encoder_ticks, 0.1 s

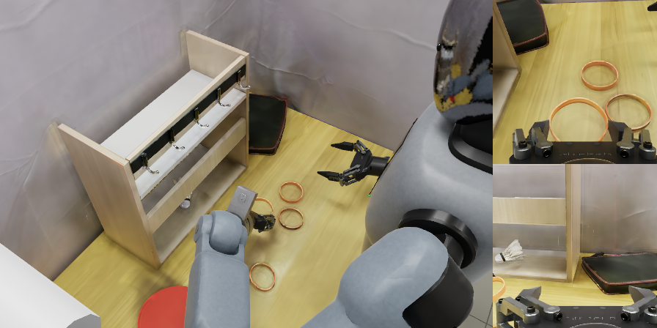R joints -125 80 35 134 8 7 -3, 297 -218 126, 96 11 -27, 12 -99 1, 103. L joints 18 -39 40 -110 -30 28 31, 378 -28 55, 13 -72 -68, -99 -9 -9, 69. Camera 41 550 1006, 36 -55 -75, -84 -55 0
625,2962,2449,3573,2138,2127,2019,103,2255,1609,2499,792,1706,2364,2398,69

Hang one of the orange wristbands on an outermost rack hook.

625,2962,2449,3573,2138,2127,2019,103,2315,1680,2472,736,1698,2289,2313,50
